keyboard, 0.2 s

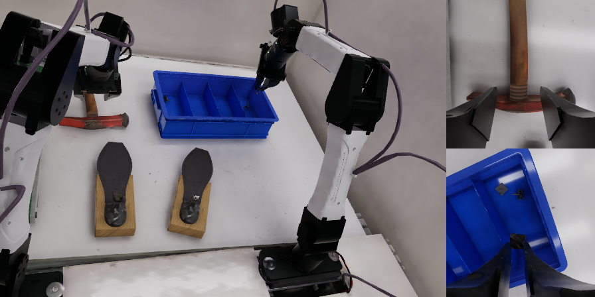R 298 575 862, 3 87 50, 100 0 -7, 15. L -139 635 722, -22 80 57, 94 1 35, 51. Camera 715, 22 69 69, 95 -30 0

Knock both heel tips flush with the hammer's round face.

R> a9 s23 i3 q2 l1 x15 L> f14
